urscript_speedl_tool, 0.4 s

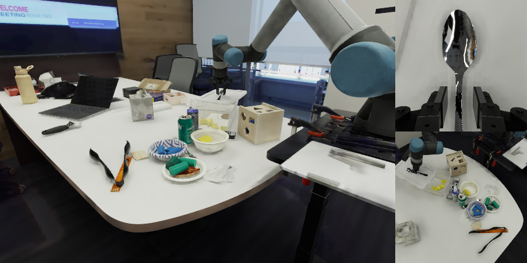R 131 267 1235, 9 94 33, 97 0 -26, 25. Camera 418, 0 38 92, 100 0 0

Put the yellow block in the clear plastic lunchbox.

speedl(in_tool([-0.097, 0.007, -0.100, 0.01, -0.05, 0.07]), a=5)
rq_move(132)
